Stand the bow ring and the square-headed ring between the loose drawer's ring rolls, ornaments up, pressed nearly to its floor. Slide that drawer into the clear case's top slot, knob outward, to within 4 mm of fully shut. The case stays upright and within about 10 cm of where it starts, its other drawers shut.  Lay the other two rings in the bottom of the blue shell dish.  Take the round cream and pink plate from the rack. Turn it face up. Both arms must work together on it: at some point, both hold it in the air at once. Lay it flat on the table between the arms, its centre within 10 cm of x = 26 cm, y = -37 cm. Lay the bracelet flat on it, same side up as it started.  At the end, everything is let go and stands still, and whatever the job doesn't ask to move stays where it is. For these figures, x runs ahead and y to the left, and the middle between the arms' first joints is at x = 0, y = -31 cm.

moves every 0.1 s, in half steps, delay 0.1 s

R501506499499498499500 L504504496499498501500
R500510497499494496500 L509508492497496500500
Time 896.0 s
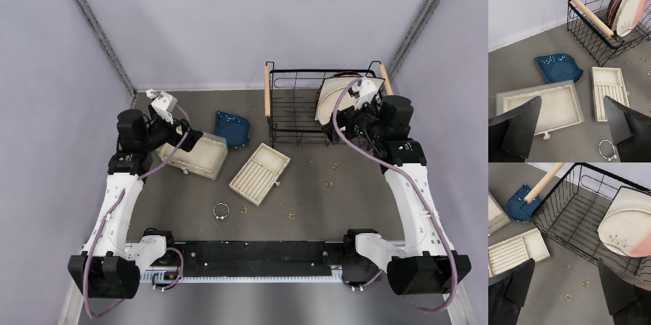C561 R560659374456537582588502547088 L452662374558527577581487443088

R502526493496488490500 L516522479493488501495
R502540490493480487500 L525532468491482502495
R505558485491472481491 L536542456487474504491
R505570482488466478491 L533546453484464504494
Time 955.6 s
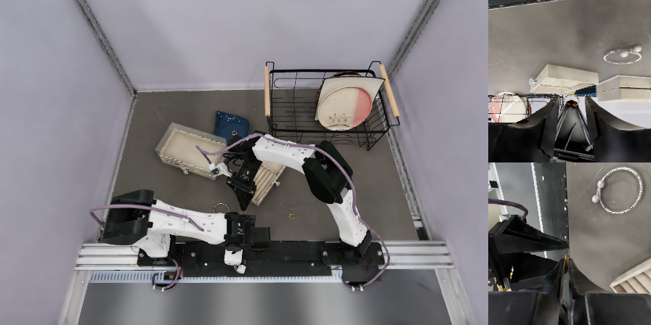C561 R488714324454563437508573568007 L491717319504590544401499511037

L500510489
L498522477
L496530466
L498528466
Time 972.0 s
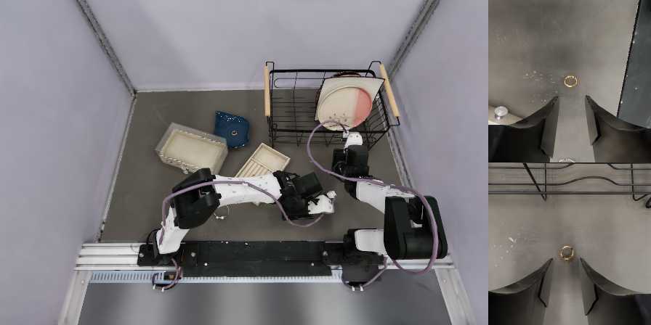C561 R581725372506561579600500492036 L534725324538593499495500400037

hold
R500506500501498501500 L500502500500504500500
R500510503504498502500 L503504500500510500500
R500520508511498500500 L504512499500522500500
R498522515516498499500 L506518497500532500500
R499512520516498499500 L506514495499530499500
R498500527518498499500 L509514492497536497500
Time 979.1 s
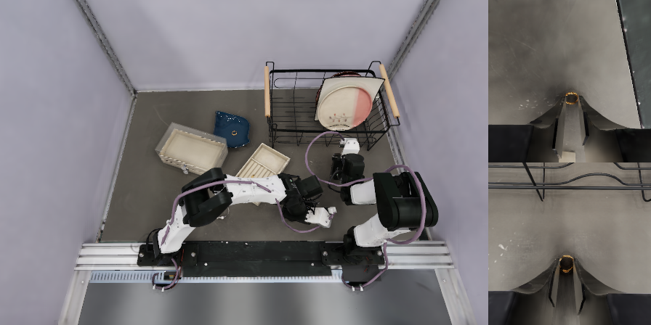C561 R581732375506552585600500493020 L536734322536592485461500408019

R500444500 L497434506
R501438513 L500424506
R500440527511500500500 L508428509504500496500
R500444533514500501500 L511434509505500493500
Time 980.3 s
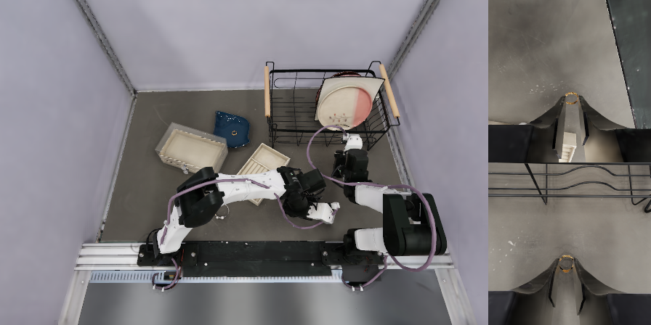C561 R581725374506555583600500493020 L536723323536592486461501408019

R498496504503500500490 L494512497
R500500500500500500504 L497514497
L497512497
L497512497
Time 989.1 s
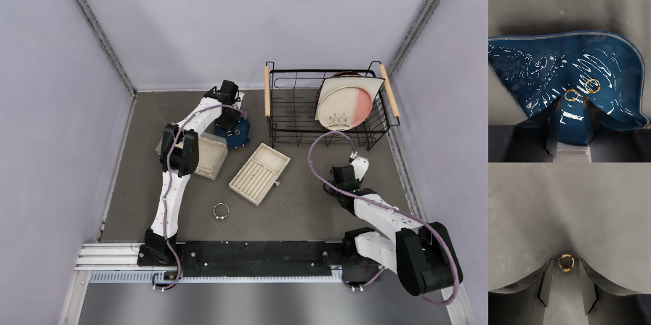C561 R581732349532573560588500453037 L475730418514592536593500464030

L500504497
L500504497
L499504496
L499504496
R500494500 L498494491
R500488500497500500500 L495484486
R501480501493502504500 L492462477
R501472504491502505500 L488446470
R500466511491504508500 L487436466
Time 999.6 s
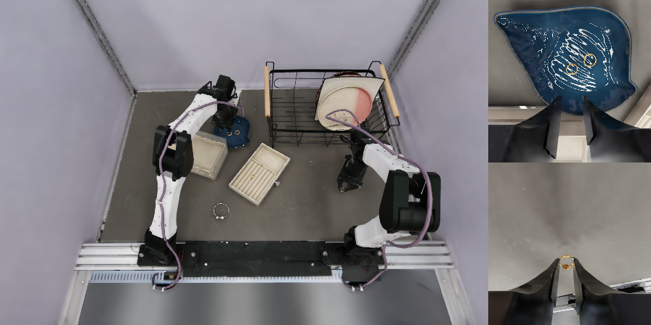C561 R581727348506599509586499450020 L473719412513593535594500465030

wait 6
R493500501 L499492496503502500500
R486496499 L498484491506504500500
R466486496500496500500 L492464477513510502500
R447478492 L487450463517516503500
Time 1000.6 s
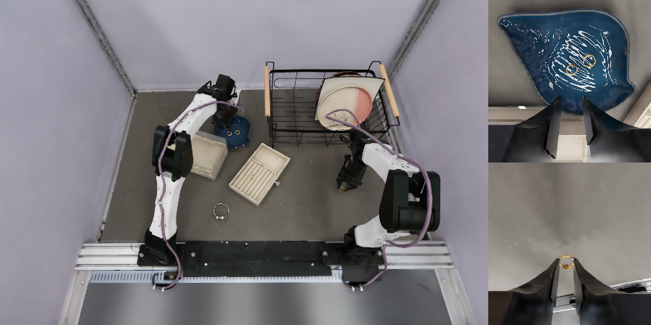C561 R580727348505599509586500450020 L473718412514592537594500465030

R428470484497494500500 L485438451522522507500
R420464481497496500500 L488430451528528507500
R430464480 L495442459527528508500
R429466479497500500500 L497454459525530509500
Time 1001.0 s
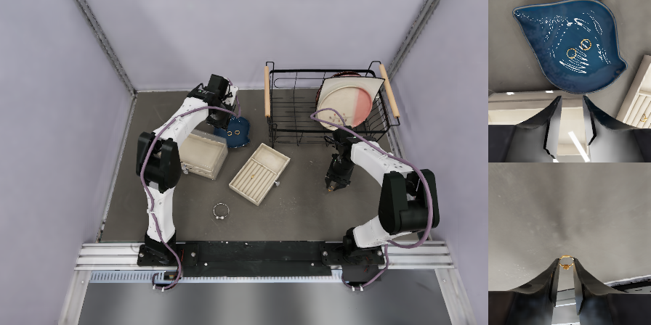C561 R569724348504600508590500455020 L471705405518587546591503458030

R430472477496502498500 L497464459525530509500
R427474477496500498500 L495474453522530512500
R422480477494500497500 L496472452525530512500
R423486476493500495500 L500466456526530511500
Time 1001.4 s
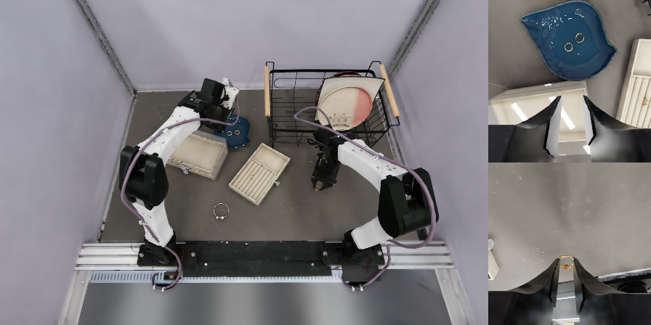C561 R555720346502600508591502459020 L470696398523581554585510449030

R426494476493502495500 L503472456526530511500
R426496476492502494500 L504480458525530512500
R426496479493502495500 L506488456525530512500
R426496482493500495500 L507494458525528512500
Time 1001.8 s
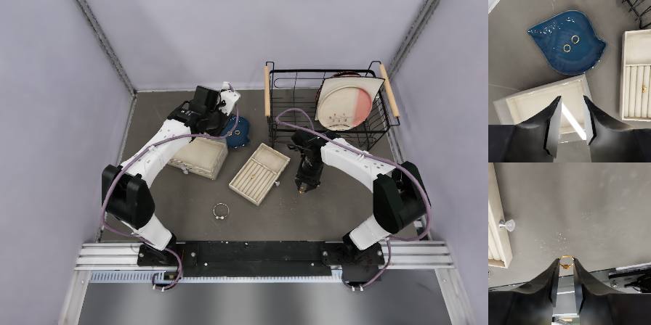C561 R540718344501600506593501462020 L471686389530572563577520439030

R424496480495500494500 L510498455526530514500
R424496477493498495500 L512498454528530512500
R431496479495500494500 L511504459526528514500
R438498481495500494500 L515508454529530514500
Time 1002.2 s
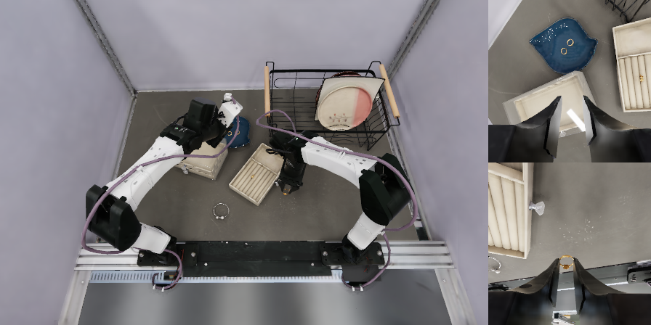C561 R527717342500600505594501465020 L472683381537565567569529434030

R444498481495500494500 L519514450533532515500
R458498481495500494500 L524524440538536517500
R471500483495500494500 L528526439540536517500
R492500486495502494500 L531530442542536519500
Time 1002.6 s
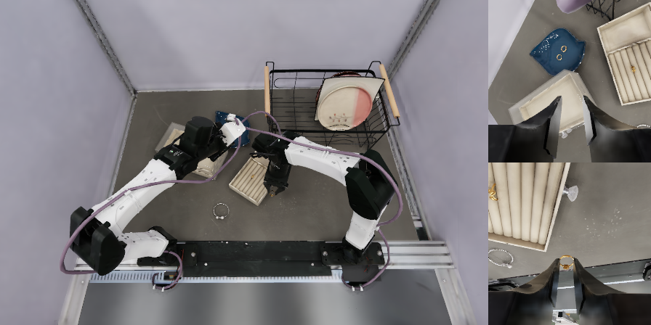C561 R516717341500600504594501467020 L475682370547556569556541428030

R503500489495502494500 L533536445543534517500
R510502490496500496500 L536546445542532519500
R510502490496500496500 L539550445545530519500
R509502492 L528536469533520515500
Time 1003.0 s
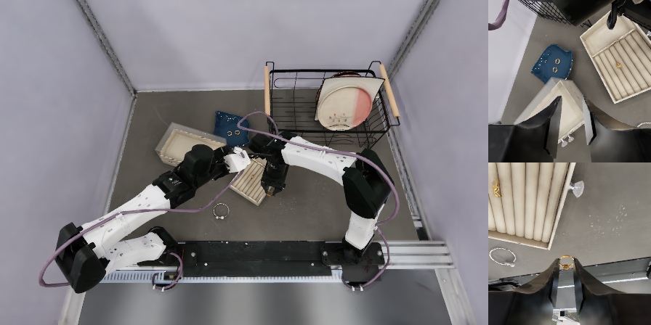C561 R515717341500600504594501466020 L481686358558545568539557428030

R510502490496500496500 L528534469535516514500
R509502492 L530534467538516514500
R507502493 L525540468532512514500
R504502496 L531546460532514517495
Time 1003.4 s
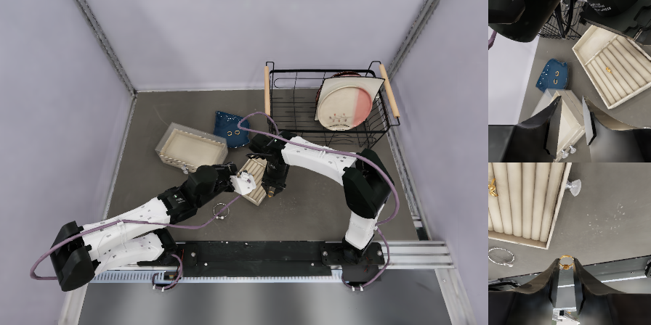C561 R515717340502600502594499466020 L488692348567537565525571434030

R503502497 L533538464536512516495
L528540466533510515500
L534550460533512518500
L535546462535508517500
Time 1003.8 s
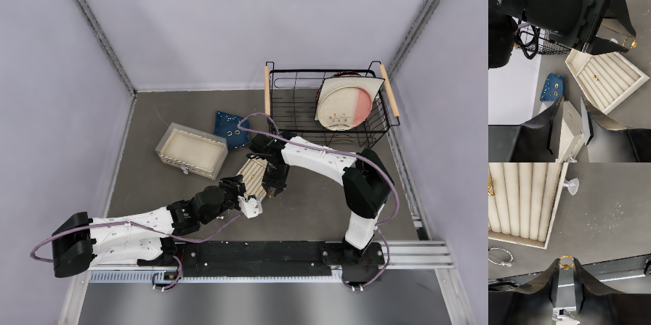C561 R516717340502600502594499466020 L494696341571531563516580442026

L534542463533508515500
L538546459535506517500
L538540465538502514500
L540542463536502513500
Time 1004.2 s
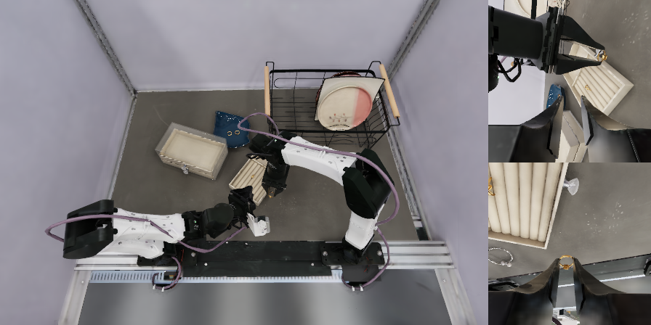C561 R516717340502600502594499466020 L501701334575529560506587451026

L539546469536502513500
L533536480535498508500
L529530487532498506500
L527520497527496502500
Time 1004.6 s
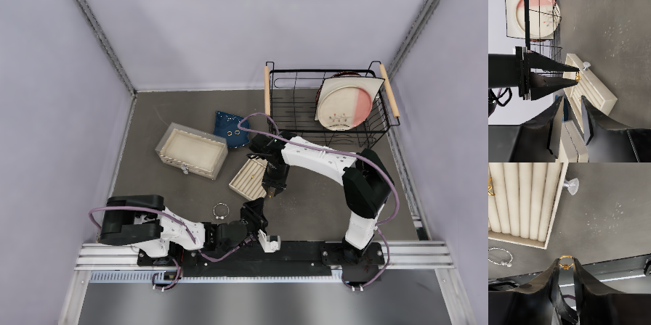C561 R516717340502600502594499466020 L509710327576527560496593464026

L527506508523496498500
L526502514519496496500
L519504512513496499500
L509508516510496502500
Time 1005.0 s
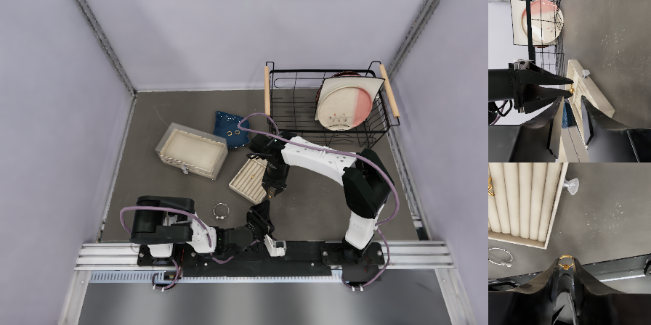C561 R516717340502600502594499466020 L514712326576522561495596472026

L505510517508496503500
L502514523507496505500
L500522524507496507500
L502520523505498506500
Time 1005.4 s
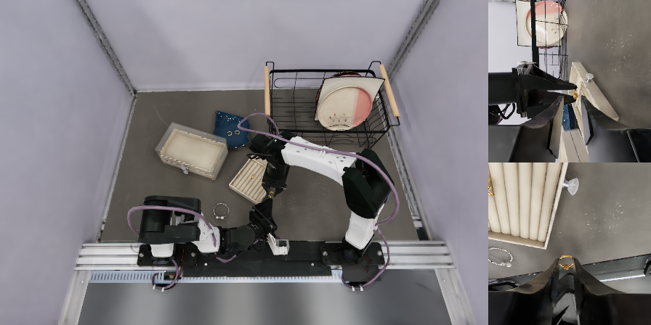C561 R516717340502600502594499466020 L516711328576519562497596474026

L502520520505498506500
L501518513503500506500
L500518508503500506500
L498518504503500506500
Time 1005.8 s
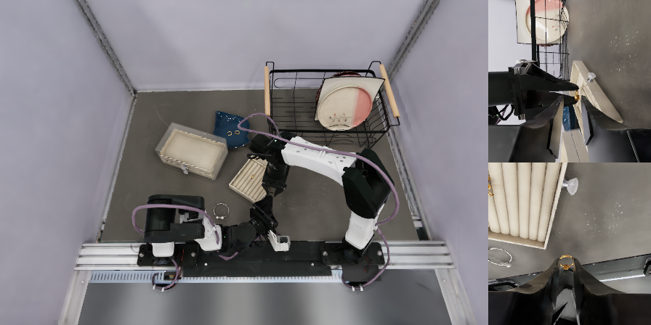C561 R516717340502600502594499466020 L516712330575519563498597474026

L497518506504500507500
L497518506504500507500
L497518506504500507500
L497518506503500506500
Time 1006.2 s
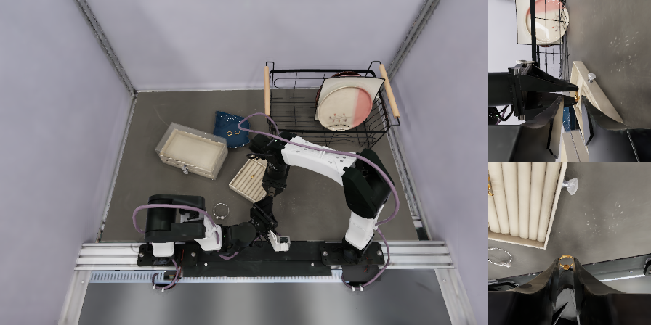C561 R516717340502600502594499466020 L516712330575519563497597475026

L497510503
hold
hold
hold
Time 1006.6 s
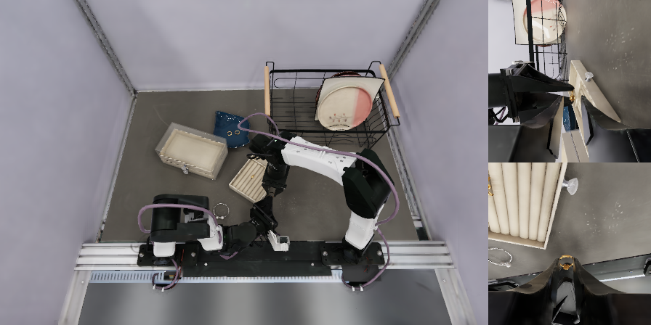C561 R516717340502600502594499466020 L516714331575520563495597476026

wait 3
L497504503
L497504506
L498506513500500503495
L499506517500500503495
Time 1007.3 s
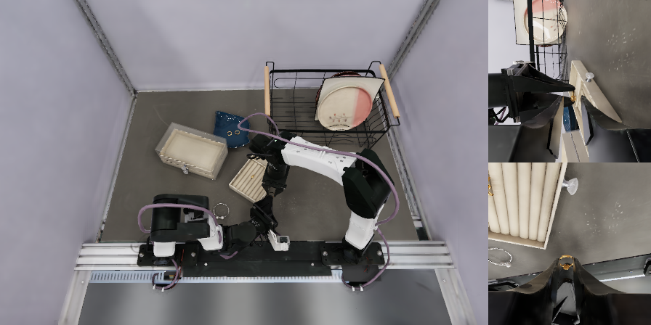C561 R516717340502600502594499466020 L516714331575519563496597476025

L501506513
L504506507
L506504503
L506502503
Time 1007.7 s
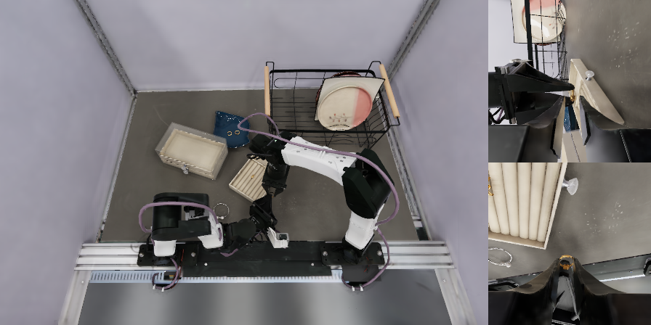C561 R516717340502600502594499466020 L516715333575520563494597476021

L504498504
L504498502
L504498502
L504498502
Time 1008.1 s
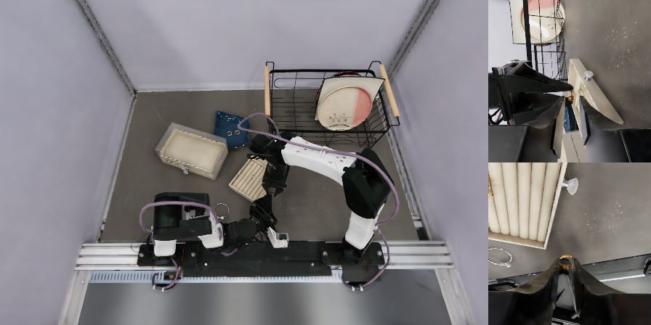C561 R516717340502600502594499466020 L516715334575521563494597475021

L504498502
L504498502
L504496502
L504496502
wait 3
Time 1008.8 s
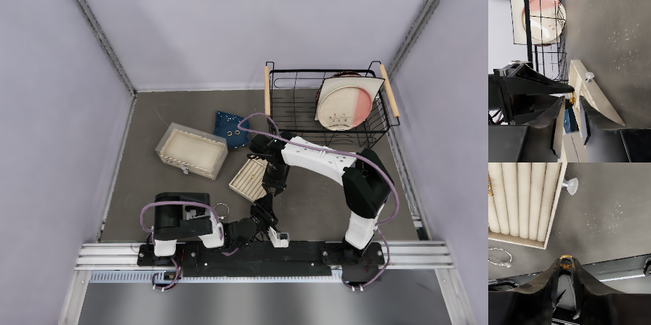C561 R516717340502600502594499466020 L517715334575520563495597476021

hold
L499500499500500500478
L500500500500498500478
L500500500500498500488
L500496500501498499495
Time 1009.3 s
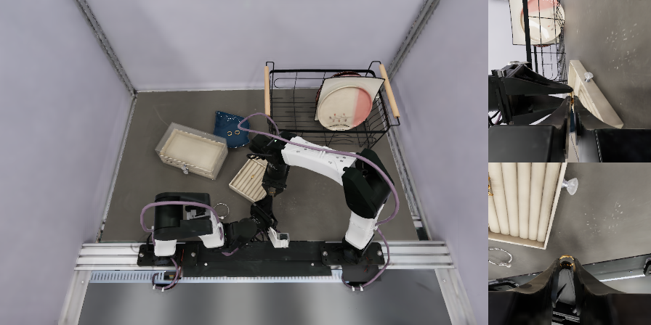C561 R516717340502600502594498466020 L517715334575521563494597475006

L500496500501500499495
L500496500501500499495
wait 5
R500500500500500500519
R500500500500500500519
R500500500501500499515
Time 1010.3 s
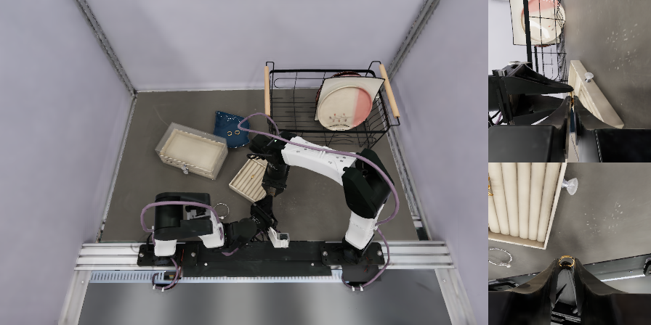C561 R516717340502600502594498466029 L517714334575520563494597476006

L499506499
L497508500
L497510500
L497510500
R502502509 L497510500
R505504514 L499508499
R512508530 L497508500
